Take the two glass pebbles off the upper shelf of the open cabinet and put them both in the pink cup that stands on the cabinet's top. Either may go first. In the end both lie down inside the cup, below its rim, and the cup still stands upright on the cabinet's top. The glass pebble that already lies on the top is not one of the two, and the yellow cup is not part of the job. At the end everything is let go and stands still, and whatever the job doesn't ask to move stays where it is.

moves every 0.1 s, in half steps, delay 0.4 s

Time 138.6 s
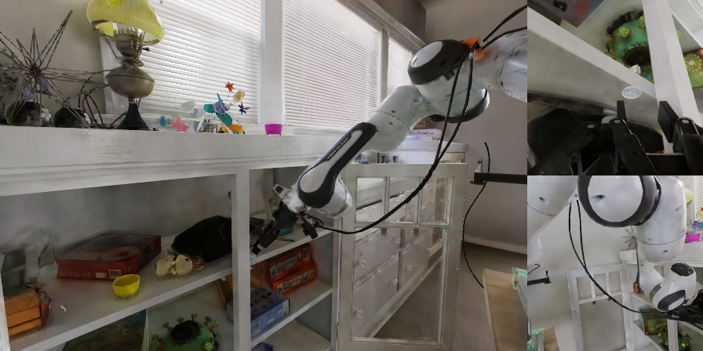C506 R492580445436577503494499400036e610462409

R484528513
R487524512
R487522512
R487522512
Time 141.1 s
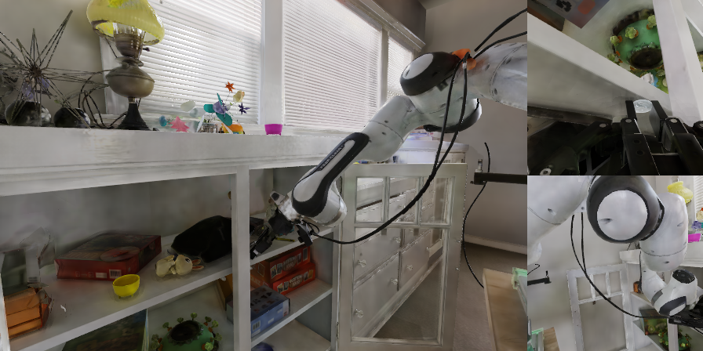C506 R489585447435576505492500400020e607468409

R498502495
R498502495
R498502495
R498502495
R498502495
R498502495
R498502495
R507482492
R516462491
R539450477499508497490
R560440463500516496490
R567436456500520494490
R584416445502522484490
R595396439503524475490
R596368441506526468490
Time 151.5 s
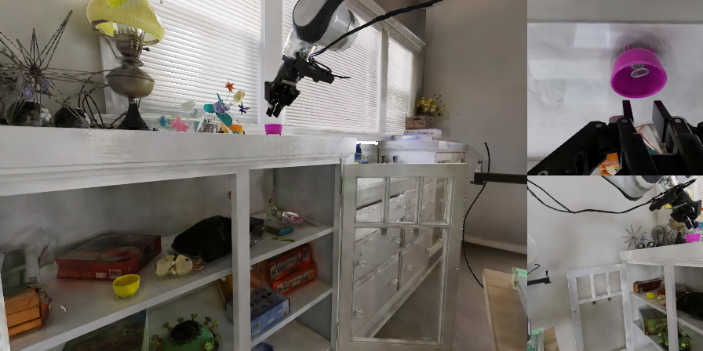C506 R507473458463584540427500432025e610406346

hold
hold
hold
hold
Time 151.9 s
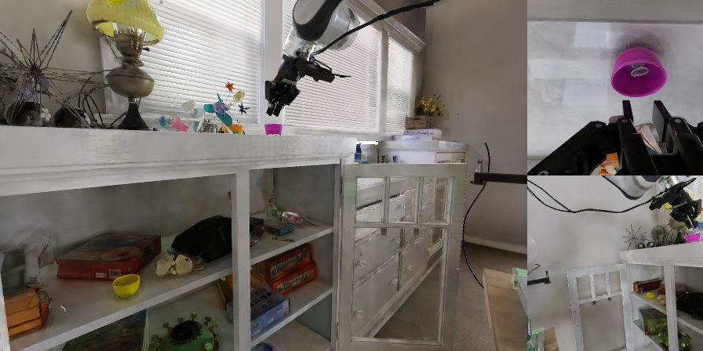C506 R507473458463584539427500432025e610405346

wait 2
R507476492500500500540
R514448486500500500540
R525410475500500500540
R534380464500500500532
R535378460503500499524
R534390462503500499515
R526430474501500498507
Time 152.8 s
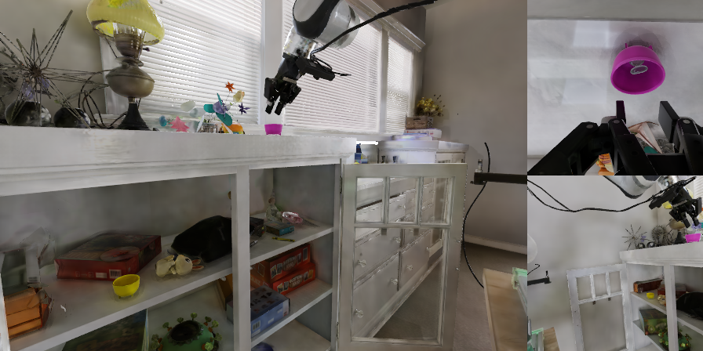C506 R507470458463584539427499431041e611405345

R517466485
R509492495
R504502501
R502504501
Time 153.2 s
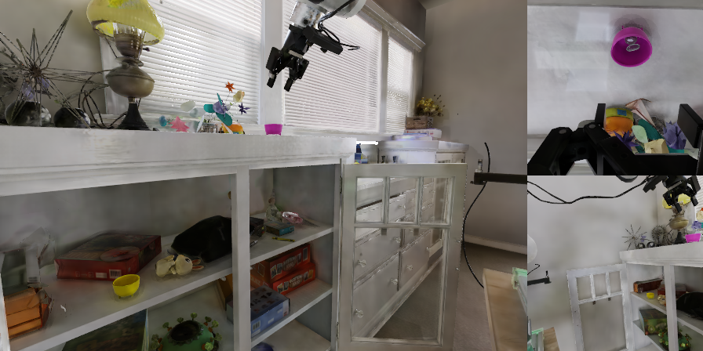C506 R511455454462584539427500431070e613404338

hold
hold
hold
hold
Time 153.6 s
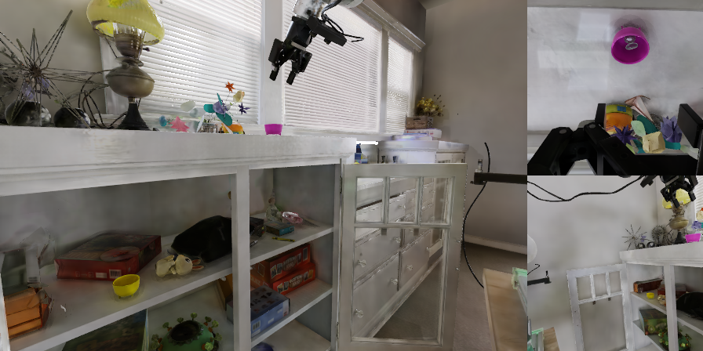C506 R512450452463584539427500431070e614404335

hold
hold
hold
hold
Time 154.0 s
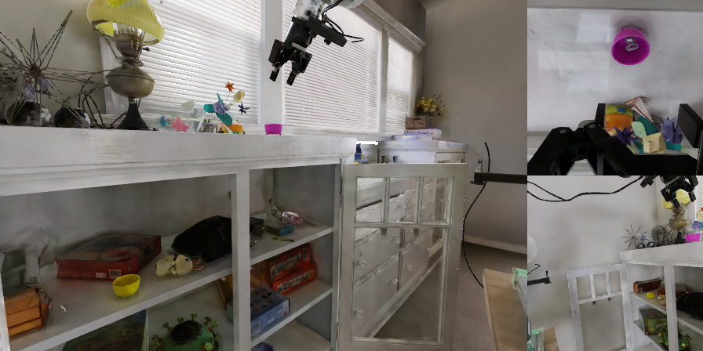C506 R513451452463584539427500431070e614404335

hold
hold
hold
hold
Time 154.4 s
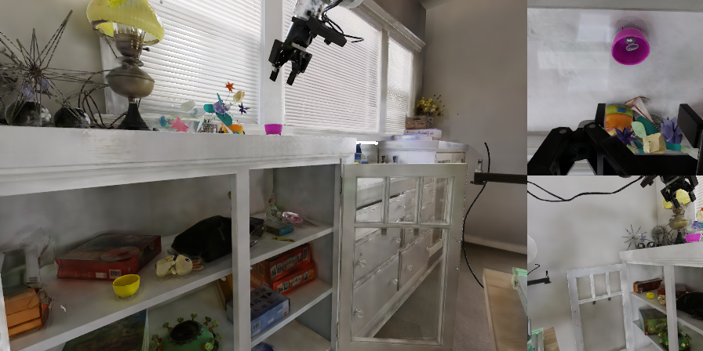C506 R513451452463584539427500431070e614404335

hold
hold
hold
hold
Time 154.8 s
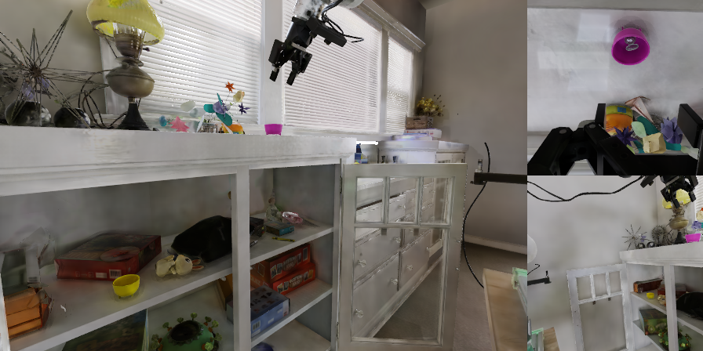C506 R513451452463584539427500431070e614404335

done
